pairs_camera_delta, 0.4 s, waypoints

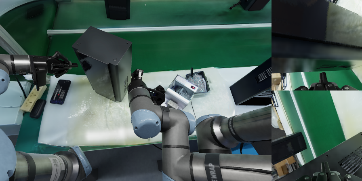R -8 -68 625, -12 -52 84, -30 83 47, 1. L -287 -119 652, 77 -11 63, -37 72 58, 1. Camera 753, 5 -45 -89

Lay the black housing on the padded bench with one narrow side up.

R: position x=+12 y=-8 z=+12 rotation rx=-5.2 ry=-3.5 rz=-8.0 grip=-1 | L: position x=-14 y=+28 z=-16 rotation rx=-5.8 ry=-6.5 rz=-1.9 grip=-1
